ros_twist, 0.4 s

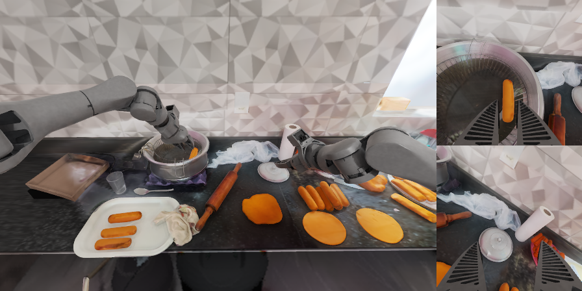R 629 -271 194, 82 -2 -57, 31 -82 47, 118. L 730 160 173, 54 -22 -81, -11 -98 19, 36. Base. Camera 51 26 620, 84 -1 -54, -1 -100 0

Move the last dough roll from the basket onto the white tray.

right_twist: {linear: {x: 0.000, y: 0.000, z: 0.000}, angular: {x: 0.00, y: 0.00, z: 0.00}}
right_gripper: {position: 0.119}
left_twist: {linear: {x: 0.040, y: -0.006, z: -0.043}, angular: {x: 0.00, y: 0.02, z: 0.05}}
left_gripper: {position: 0.038}
cmd_vel: {linear: {x: 0.000, y: 0.000}, angular: {z: 0.000}}
